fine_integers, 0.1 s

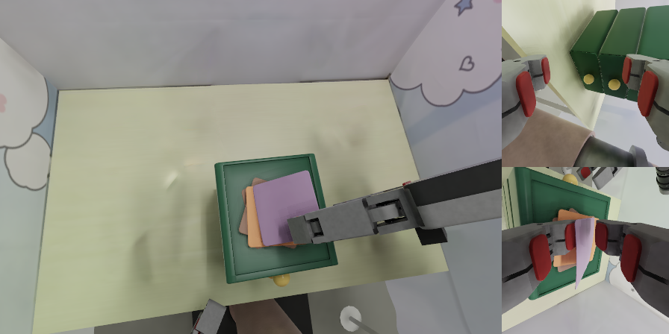R 284 -15 276, -10 67 -73, -10 73 68, 25. L 139 136 91, 75 -50 -44, 36 -24 90, 106. Camera 285 102 629, 26 -14 -95, -11 -99 12
28374,-1468,27593,1991,-28658,-11268,2471,13915,13584,9094,18322,9811,6154,10600

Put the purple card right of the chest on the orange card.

28372,-1466,27592,1990,-28657,-11269,3190,13617,13516,8925,18363,9859,6061,10576
